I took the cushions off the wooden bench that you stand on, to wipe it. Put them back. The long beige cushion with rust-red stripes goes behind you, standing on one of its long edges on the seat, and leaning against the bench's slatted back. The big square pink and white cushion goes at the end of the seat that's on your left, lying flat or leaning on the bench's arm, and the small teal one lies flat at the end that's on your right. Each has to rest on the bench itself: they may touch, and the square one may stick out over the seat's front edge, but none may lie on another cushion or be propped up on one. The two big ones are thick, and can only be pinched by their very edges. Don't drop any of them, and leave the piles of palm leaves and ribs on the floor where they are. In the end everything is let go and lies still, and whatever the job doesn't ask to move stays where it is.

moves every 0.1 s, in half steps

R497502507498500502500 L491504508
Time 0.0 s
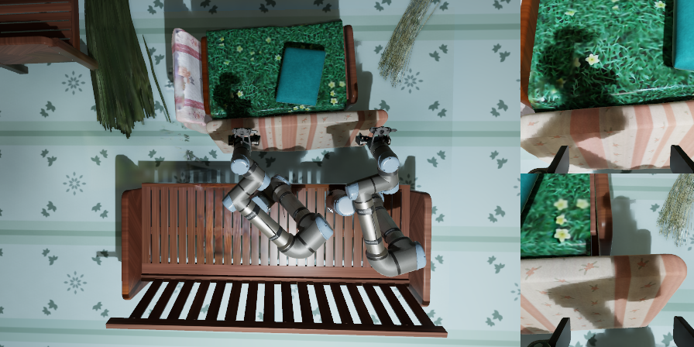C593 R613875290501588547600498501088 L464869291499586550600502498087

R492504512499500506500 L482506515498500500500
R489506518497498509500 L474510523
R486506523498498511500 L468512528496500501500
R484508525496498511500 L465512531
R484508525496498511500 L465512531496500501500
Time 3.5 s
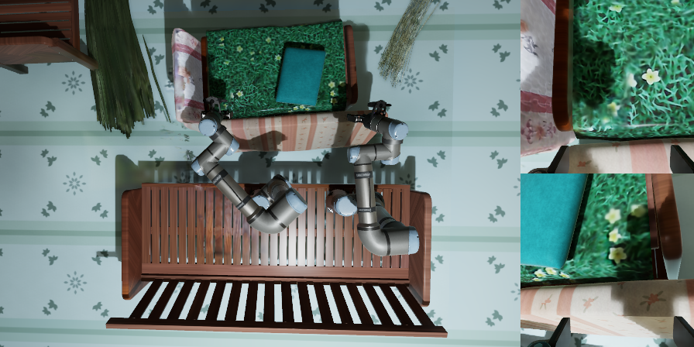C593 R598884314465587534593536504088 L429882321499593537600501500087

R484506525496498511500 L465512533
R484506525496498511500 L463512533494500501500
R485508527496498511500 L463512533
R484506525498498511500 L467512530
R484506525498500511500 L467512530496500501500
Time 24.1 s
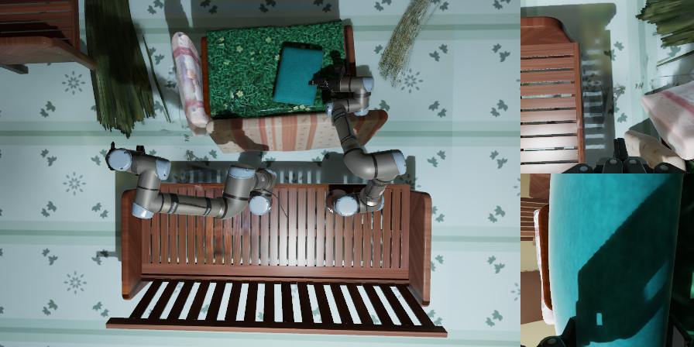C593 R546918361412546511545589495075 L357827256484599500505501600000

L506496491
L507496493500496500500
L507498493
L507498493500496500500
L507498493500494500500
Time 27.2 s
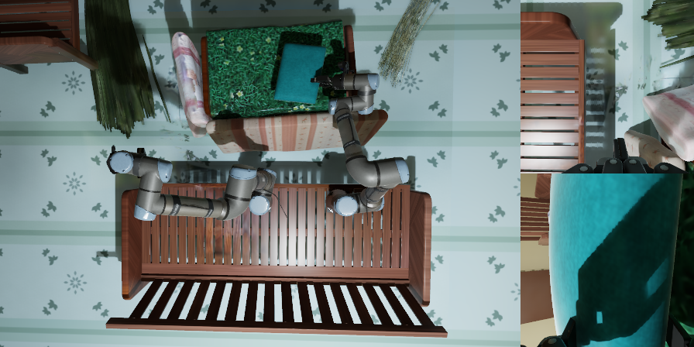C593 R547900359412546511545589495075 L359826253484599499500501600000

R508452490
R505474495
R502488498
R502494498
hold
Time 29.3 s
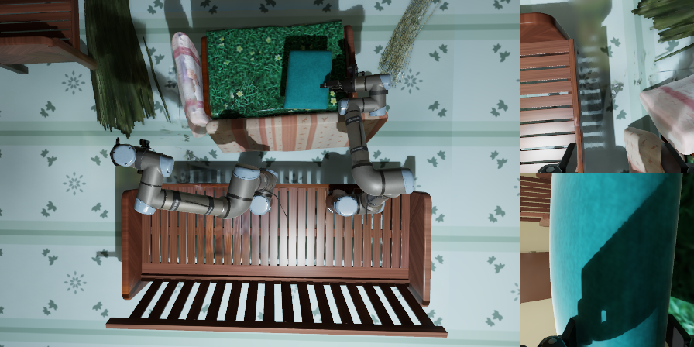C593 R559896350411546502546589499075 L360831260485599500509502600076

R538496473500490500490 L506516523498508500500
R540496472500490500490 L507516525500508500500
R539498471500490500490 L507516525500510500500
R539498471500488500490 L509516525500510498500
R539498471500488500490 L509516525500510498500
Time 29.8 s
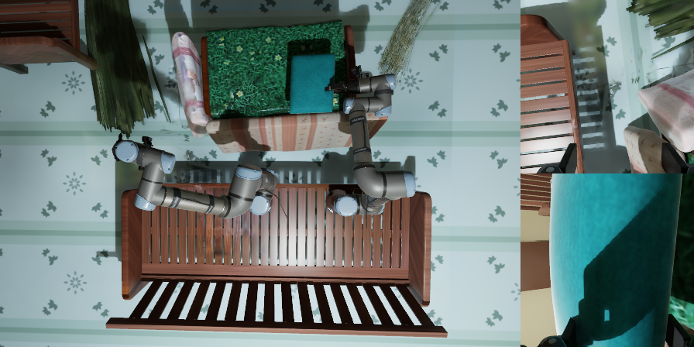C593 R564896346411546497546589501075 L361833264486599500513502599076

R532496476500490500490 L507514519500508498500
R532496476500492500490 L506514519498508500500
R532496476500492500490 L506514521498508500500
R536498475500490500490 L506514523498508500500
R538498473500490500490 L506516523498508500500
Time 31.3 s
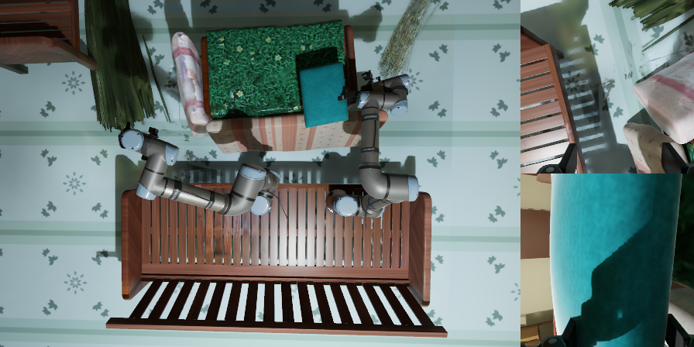C593 R580895334413546484545589509075 L363840273486599500526503596076

R540500472500490500490 L507520525500510498500
R542500472500490500490 L507520525500510500500
R541502470500488500490 L507520527500510500500
R532502476500490500490 L506514521500508500500
R532502476498490500490 L506512521498508500500
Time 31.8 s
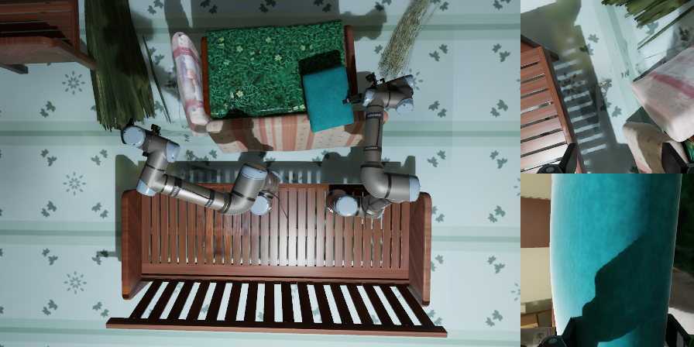C593 R586894330414546479544589512074 L364843278487599501531504595076

R532500476498490500490 L506512521498508500500
R536500475498490498490 L506514521498508500500
R540500472500490498490 L504518524498508498500
R542500472500490498490 L504520524500508498500
R541502470500490500490 L505520526500510498500
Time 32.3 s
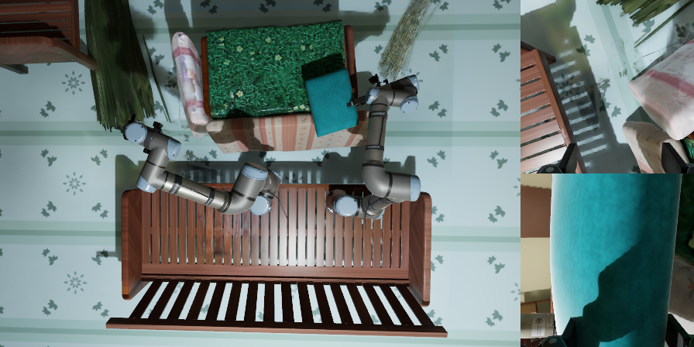C593 R592894326415546475544589513074 L365844281487599500535504593076

R541502470500490500490 L507520525500510498500
R541502470500488500490 L507520527500510498500
R533500478500490500490 L506516521498508500500
R533500478498490500490 L504516522498508500500
R532500476498490500490 L504516522498508500500
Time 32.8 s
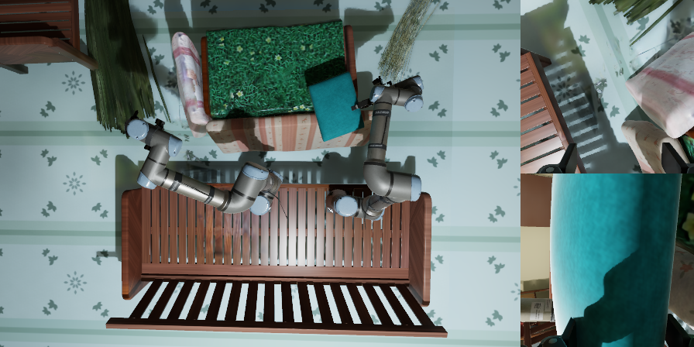C593 R597894322416546471543589516074 L366847284487599501539504592076

R536500475498490500490 L504518522498508500500
R538502473500490500490 L504520524500508498500
R539502471500490498490 L505520526500508498500
R541502470500490498490 L507520525500510498500
R541500470500490498490 L507520527498510498500
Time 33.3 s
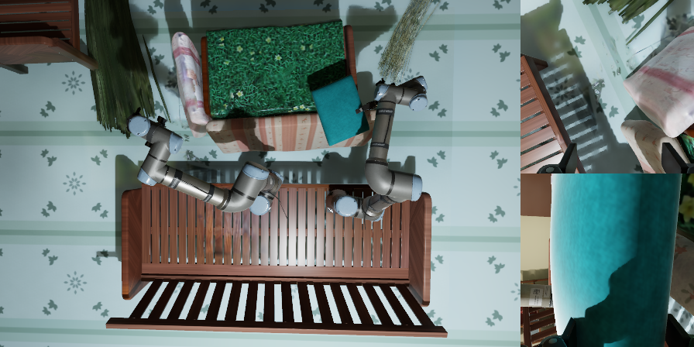C593 R603894318418546466543589518074 L367849288488599501544505590076

R541500470500488500490 L507520525498510498500
R533500478500490500490 L504516522498508500500
R533500478498490500490 L504516520498508500500
R534502476498490500490 L504516522500508500500
R538502473498490500490 L504518522500508500500
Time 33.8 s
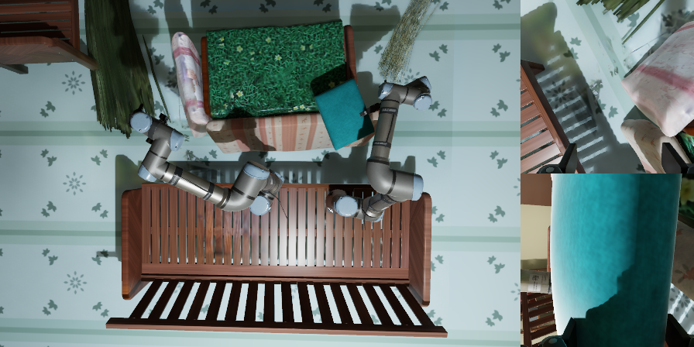C593 R608894314420546462542589520074 L367851291488599500548505588076

R540502472500490500490 L506518523500508498500
R541502470500490500490 L507520525500508498500
R541502470500490500490 L507520525498510498500
R541502470500488500490 L507520527498510498500
R541502470500488498490 L505520528498510498500
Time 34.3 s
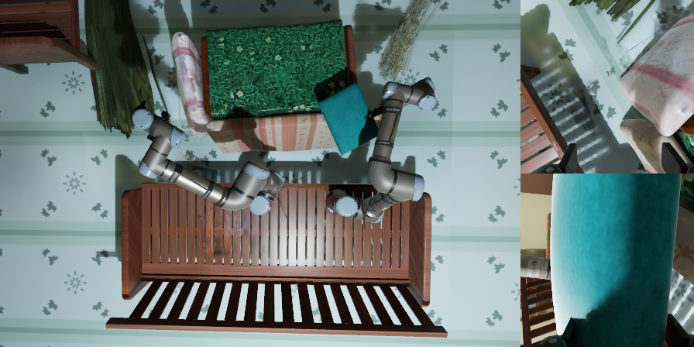C593 R614894309422546458541589523074 L368854295489599501552505585076

R533502478500490498490 L504516522498508500500
R532502476500490498490 L504516522500508500500
R534504476500490500490 L504516522500508500500
R536506473500490500490 L504518522500508500500
R540506472500488500490 L506520523500508498500
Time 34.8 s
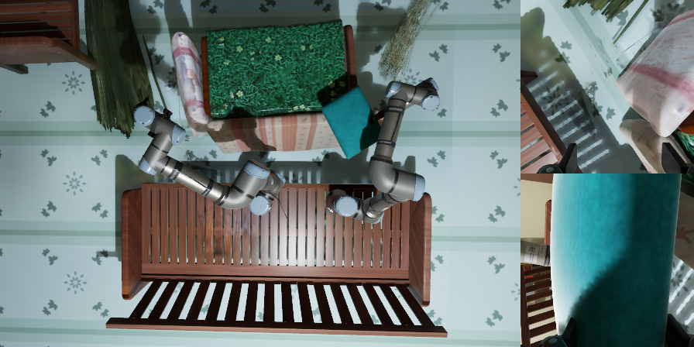C593 R619894306425547454540588525074 L369856298489599501555506583076

R539508471500488500490 L507520525498508498500
R541508470500488500490 L507520525498510498500
R541508470500488498490 L507520525498510498500
R541508470500488498490 L505520526498510500500
R532506476498490498490 L504516520500508500500
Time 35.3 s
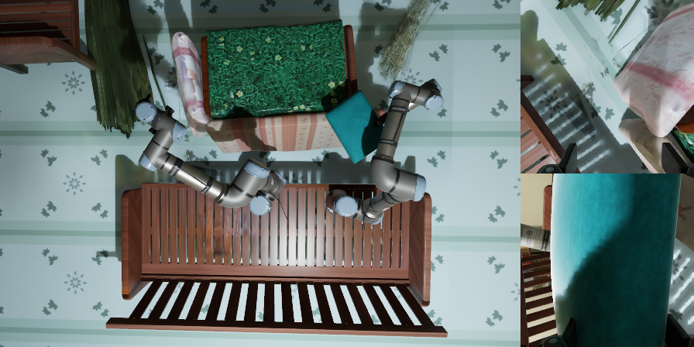C593 R625895301428548450539588528074 L370859302489599501559506580076

R532506476500490500490 L504516522500508500500
R532508476500490500490 L504516522500508500500
R536510473500488500490 L506518523498508498500
R538512473500488500490 L507520525498508498500
R539514471500488498490 L507520525498510498500
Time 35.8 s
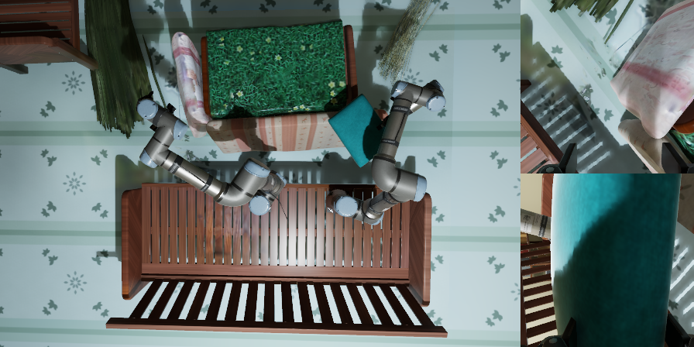C593 R630896298430548446537588530074 L371861305490599501562506578076

R539514471500488498490 L505518526498510498500
R539514471500486498490 L505518526500510500500
R539514471500486498490 L505518526500510500500
R532512476500490500490 L504514522500508500500
R530512476500490500490 L506516521500508500500
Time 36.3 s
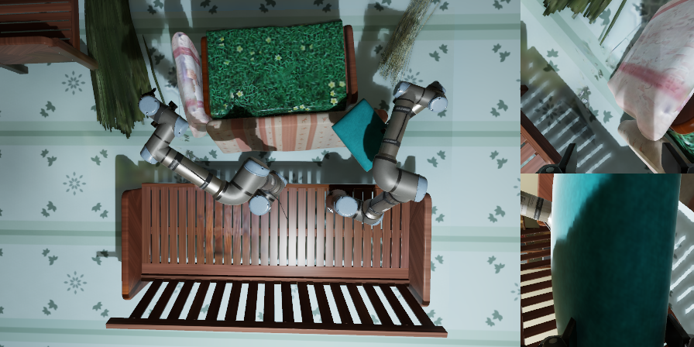C593 R636898293435549442536587533074 L372863309490599501567506574076

R532514474500490500490 L506516521498508498500
R533516472500488500490 L506518523498508498500
R535518471500486498490 L506518523498508498500
R537520471502486498490 L505518526498508500500
R537522471502486498490 L505518526500510500500
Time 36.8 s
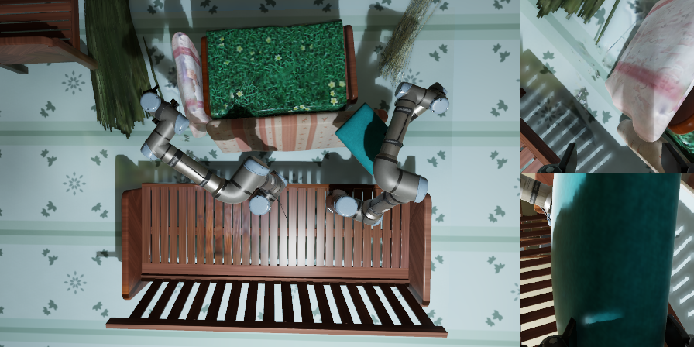C593 R640900290438549439535587535074 L372866312491600500569507572076

R537522469502486498490 L505518526500510500500
R537520469500486500490 L505518526500510500500
R530516474500490500490 L506516521500508498500
R530516474500490500490 L506516521498508498500
R530518476502490500490 L506516521498508498500
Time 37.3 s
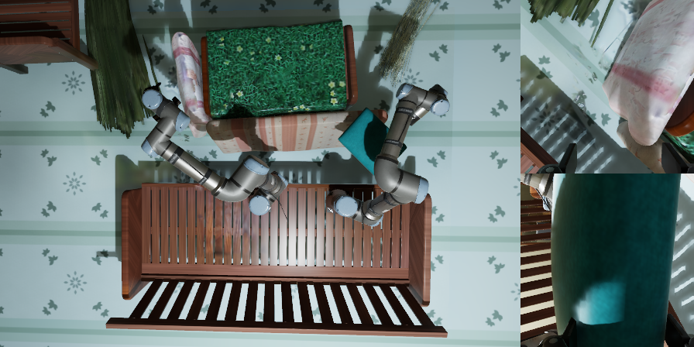C593 R646903285443550435532586538074 L373868316491600500573507568076

R532520474502488498490 L506516523498508500500
R533522472502486498490 L506516523498508500500
R535522471502486498490 L505518526500508500500
R535522469502486498490 L505518526500510500500
R535522469502486498490 L505520526500510500500
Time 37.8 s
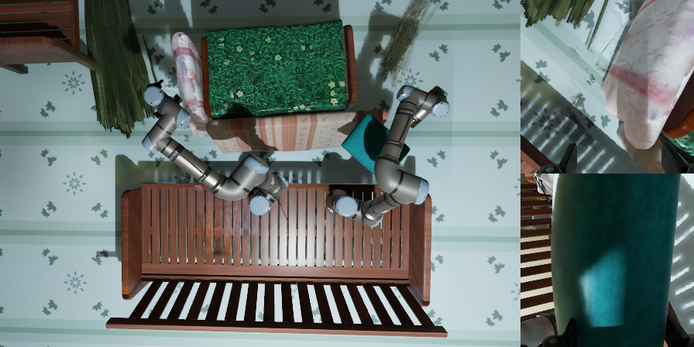C593 R650906282447551433531586541074 L374870319491600500576507565076

R535522469502486498490 L507520525500510498500
R528518477502488500490 L506516521500508498500
R528518477502488500490 L506516521498508498500
R530518476502488500490 L504516522498508500500
R532520474502488498490 L504516524498508500500
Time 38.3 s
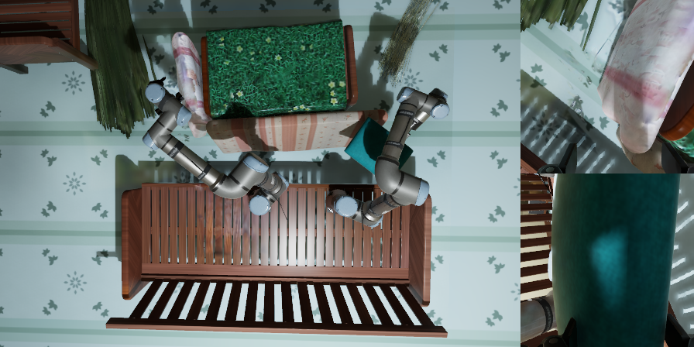C593 R655909278452553430529585544074 L375873322491600500579507562076

R533520472502488498490 L504516524498508500500
R535522469502486498490 L505516526500508500500
R535522469502486498490 L505516526500510500500
R535522469502486498490 L505518528500510500500
R535522469502486498490 L505518528500510498500
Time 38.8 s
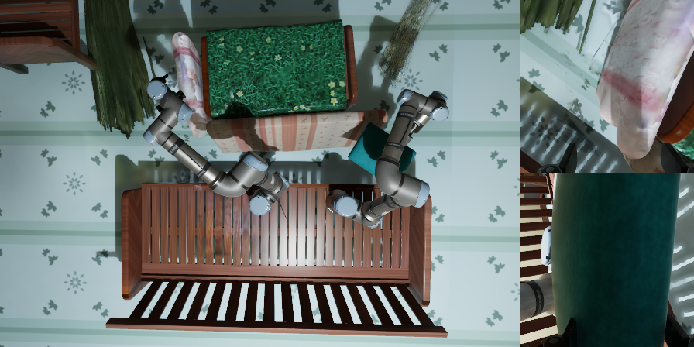C593 R660912274458554427526584547074 L376875326491600500582507557076

R528518477500490500490 L504514522500508498500
R528520475500490500490 L504514522500508498500
R526522475500488500490 L506514521498508500500
R528524473502488500490 L506516523498508500500
R529526470502486498490 L507516525498508500500
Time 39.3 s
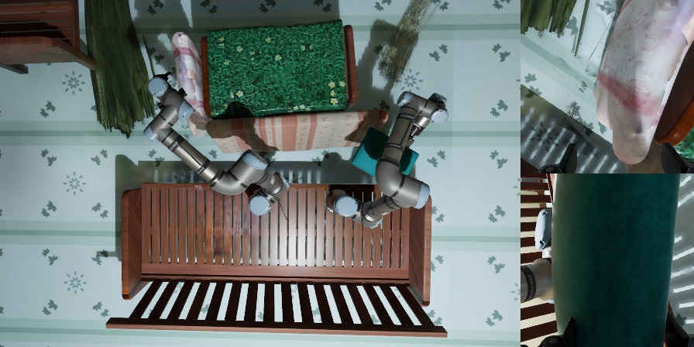C593 R665915270462555425524584549074 L377878330492600500584507554076

R529526468502486498490 L505516526500508500500
R529528468502486498490 L505518526500510500500
R531528468502486498490 L505518526500510500500
R531528468502486498490 L505518528500510500500
R524522475500490500490 L504514522500508500500
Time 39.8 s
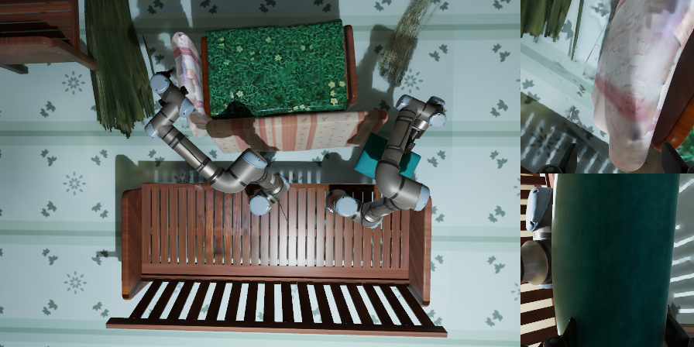C593 R668919266468556424521583552074 L377880333492600500586507550076

R520524474500490500490 L504514522498508500500
R516526475500490500490 L506514521498508498500
R515530471500488500490 L506516523498508498500
R515534469500488500490 L506516523498508498500
R515536469500488500490 L507518525500508500500
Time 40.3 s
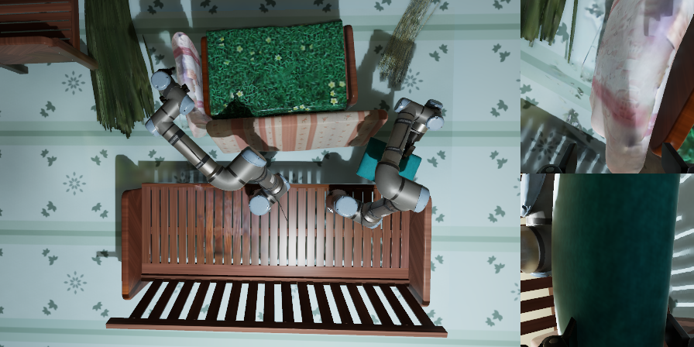C593 R671924262472556422518583553073 L378882337493600499589507546076

R514536467500488500490 L505518526500508500500
R514536467500488498490 L505518526500510500500
R514536467500488498490 L505518526500510500500
R511528474500490498490 L504514522500508500500
R508530474500492500490 L504514522500508500500
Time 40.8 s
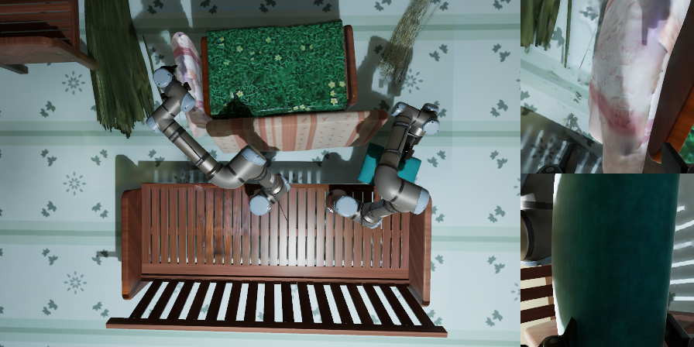C593 R673929257477557421516582555073 L379885340493600499591507542076

R504532475500492500490 L504514522500508500500
R501534473498492500490 L504516524498508498500
R501538471498490500490 L505516526498508498500
R501538471498490500490 L505518526498508498500
R501540471498490500490 L507518525498508500500
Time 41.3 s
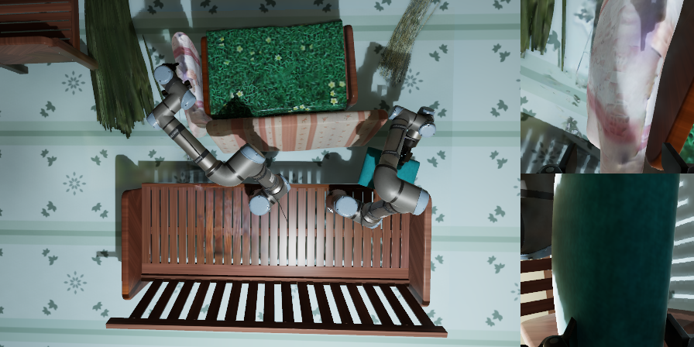C593 R674934254481556420513583555073 L380887344493600499592507538076

R501540471498490500490 L507518525500508500500
R501540469498490500490 L507518525500508500500
R500532476500492500490 L504514520500506500500
R499530474498492500490 L504514522500506500500
R499530472498492500490 L504516522500506500500
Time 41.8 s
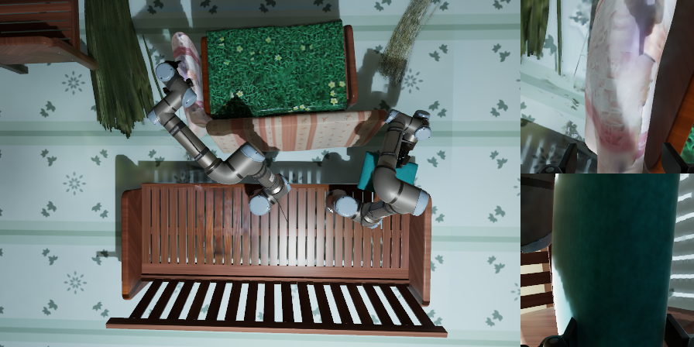C593 R674940250484556419511583555073 L380890347493600499594507535076

R500530467498492500490 L504516524500508500500
R500532465498492500490 L505518526500508500500
R499532464498490500490 L505518526500508500500
R499532464498490500490 L505518526500508500500
R499532462498490500490 L505518526498508498500
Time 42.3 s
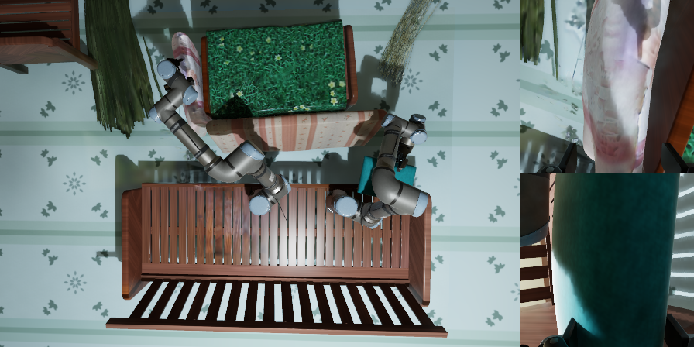C593 R674944245487555418508583555073 L381892350493600499595507531076

R499534462496490501490 L505518526498508498500
R499526470498494500490 L504514520498506498500
R498524468496494501490 L504516520500506500500
R500520465496494499490 L502516520
R499520462496494499490 L502518522500506500500
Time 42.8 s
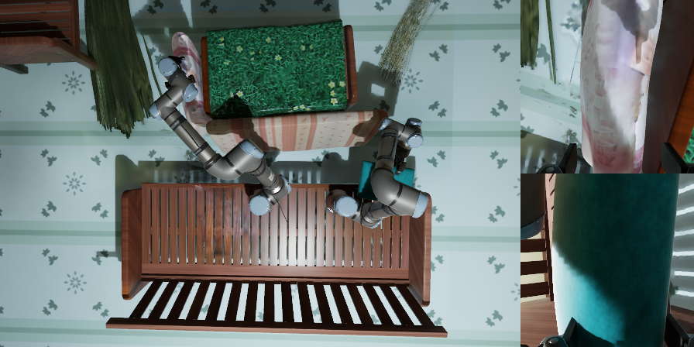C593 R674948240490554417506584554073 L382894353494600499596507528076

R498520458496494499490 L502520524500506500500
R498520456496494501490 L503520526500506500500
R500520453494494501490 L503520526500506500500
R500520453494494501490 L503520526500506500500
R499520451494492501490 L503520526500506500500
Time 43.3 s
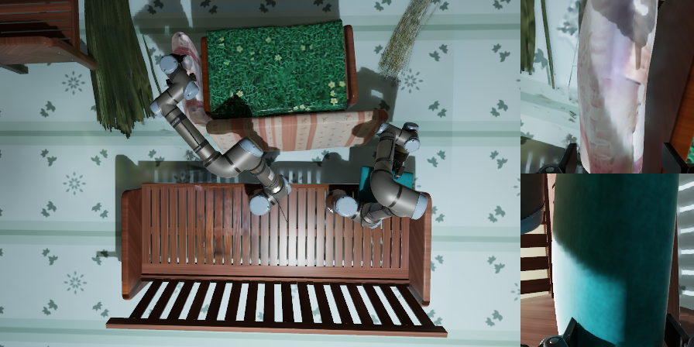C593 R673952233493552415504585552073 L382897357494600499597507525076

R499514462496494501490 L504516520
R499514462496494501490 L504516520500506500500
R499514462496494501490 L502516522
R498516458496494499490 L502518524
R500516455496494499490 L502518524500504500500
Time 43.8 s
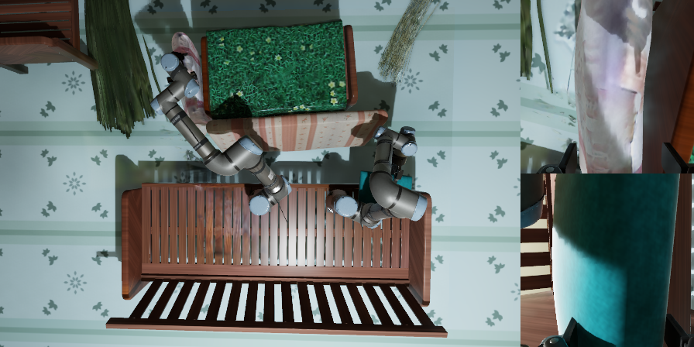C593 R673954227495551414503586551073 L382900360494600499597507522076

R500516453494494499490 L503520526500506500500
R500516453494494501490 L503520526
R499516451494494501490 L503520526
R499516451494494501490 L502520524500506500500
R499514462496496501490 L502516520
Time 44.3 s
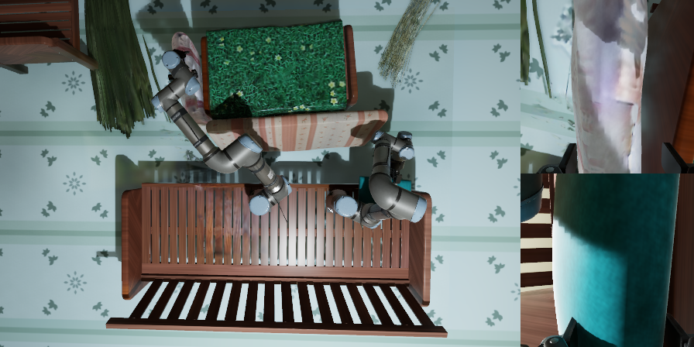C593 R673956221497549413501587549073 L383902364494600499598507520076

R499512464 L501516518
R500512465 L501516518
R500510465498498500490 L501516518
R500510467 L501514518500502500500
R500508467496498499490 L501514516
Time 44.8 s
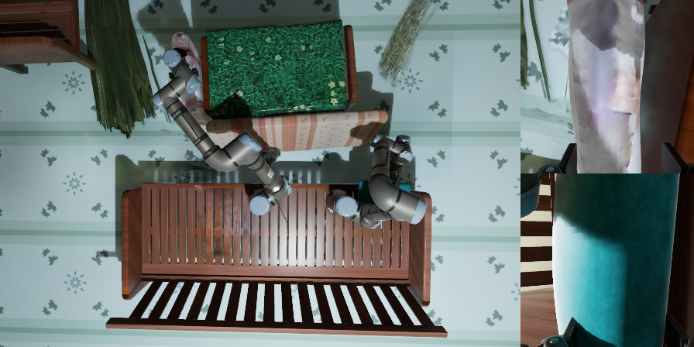C593 R673958215498548412500588548073 L383905367494600499598506518076

R501508471 L501512514
R499508474 L501512514500504500500
R500506476 L500510512
R500506478 L500510512
R500504480 L500508510
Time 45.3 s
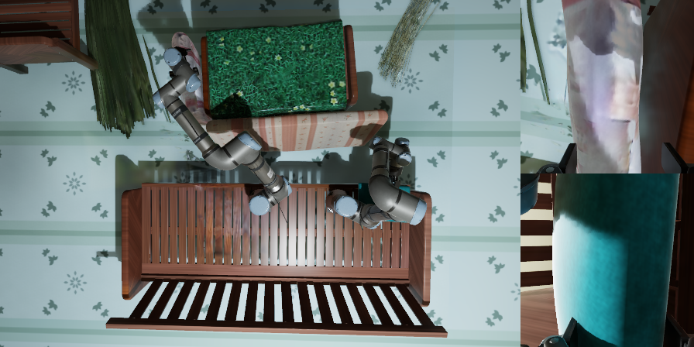C593 R673959212499547412501588547073 L383907368494600499598506517076

R501504482 L500508510
R501504484 L501506508
R501504486498498500490 L501506508
R501504486 L501506508
R500504488 L501506506
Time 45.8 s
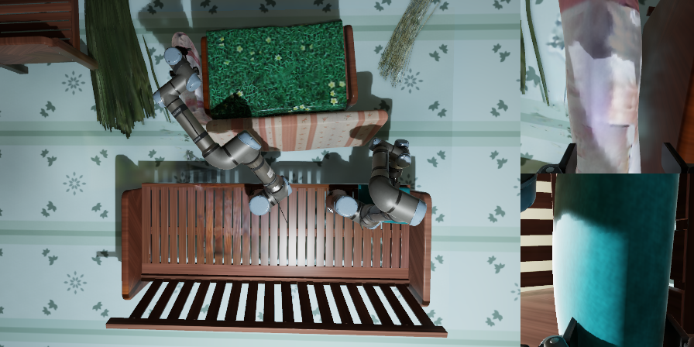C593 R673960210499546411501589546073 L383907369494600499598506516076

R500502488 L499506506
R500502490 L499504506
R500502490 L499504506
R500502490 L501504506
R500502490 L501504504500502500500
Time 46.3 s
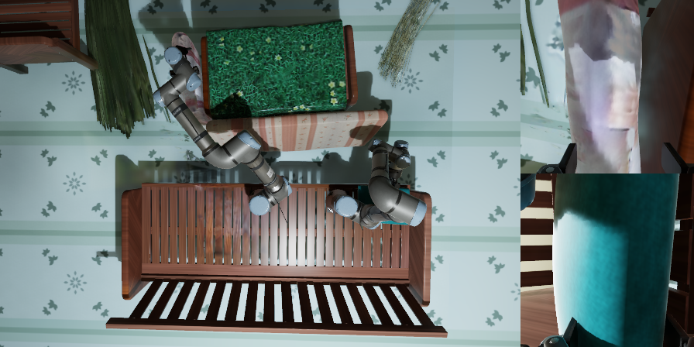C593 R673960208499546411500589546073 L383908370494600499598507516076

R500502490 L501504504
R500502490 L501504504
R500502490 L501504504
R500502490 L501504506
R500502490498500500490 L501504506
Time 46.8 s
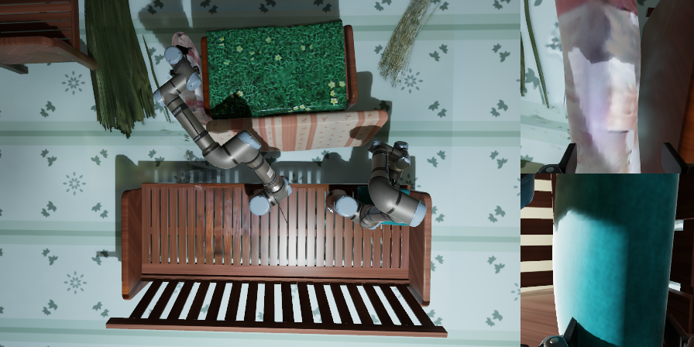C593 R673961207499546411500589546073 L383909371494600499599506515076

R501502492 L501504504
R501500494
R501500496
hold
hold
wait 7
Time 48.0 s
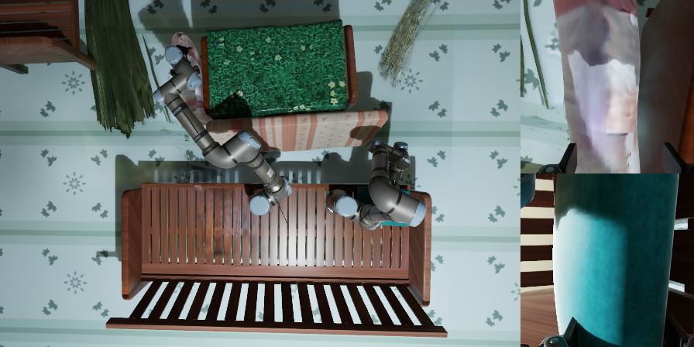C593 R673961206499545411500589545073 L383909371494600499599506515076

R500502502500500500515 L496506501500500500508
R500502502500500500515 L492512499500500500508
R500504502500500500515 L488520500500500498508
R500504502500500500515 L486526501500500498508
R500504502500500500515 L484530499
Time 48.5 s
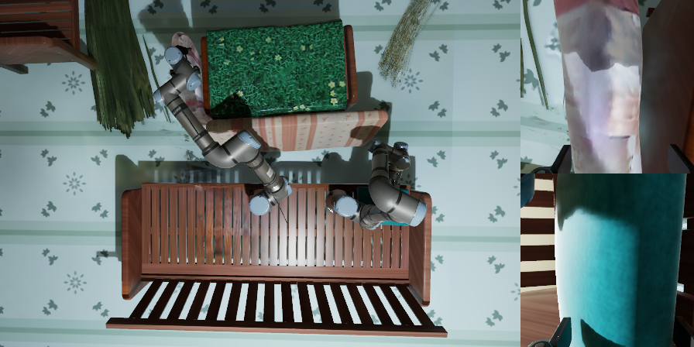C593 R673961206499545411500589545086 L383910371494600499599506515084

R500504500 L484532499
R500504500 L484532499
R500504500 L484532499500498498500
L486526499
R500504500 L490528500
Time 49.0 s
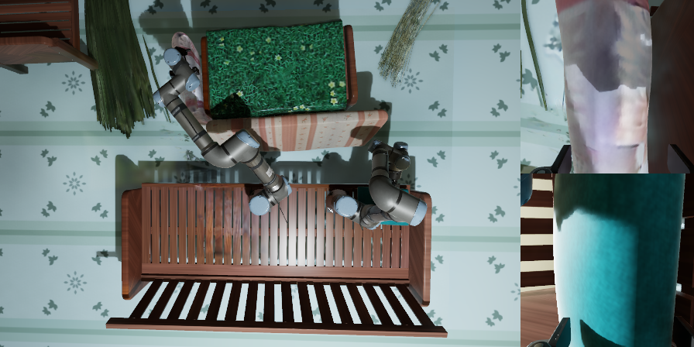C593 R673962206499545411500589545087 L381915371495600499599505516084

L492528499
L494530499
R500504500 L494532499
L494532499
R499498506 L496530499
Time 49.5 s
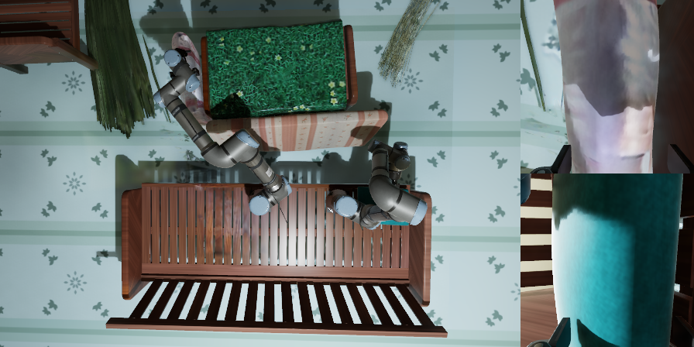C593 R673962206499545411500589545087 L380919371495600499599505516084

R499494514 L496526499
R500490520 L496522499
R501486526 L496520499
R501486530 L496518499
R501484530 L498518498
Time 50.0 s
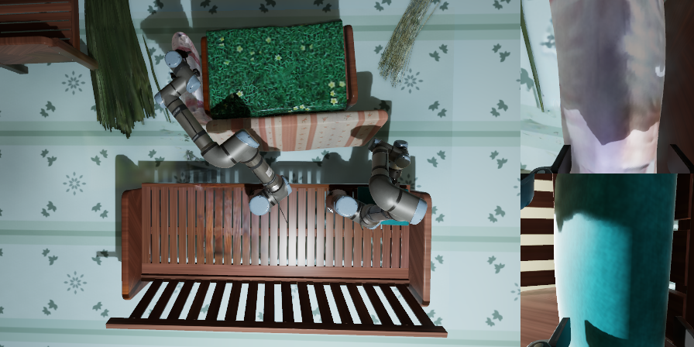C593 R673961209499545411500589545087 L380923371495600499599505516084

R500484533 L498518498
R500484533 L498518498
R501486528 L498514498
R501486528 L498508498
R501486526
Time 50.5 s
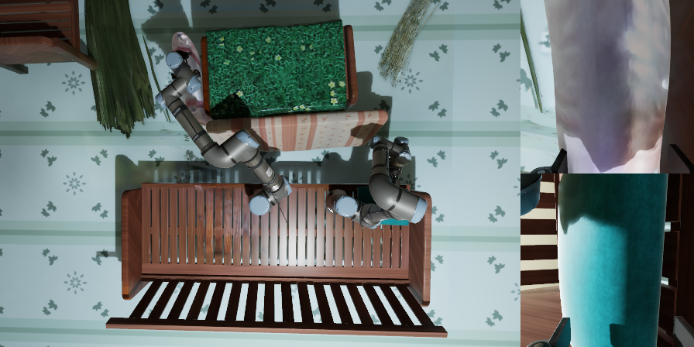C593 R673959213499545411500589545087 L380926371495600499599505516084

R501484526
R500484524 L498498498
R500486524 L498496498
R500486522 L498496498
R500488520
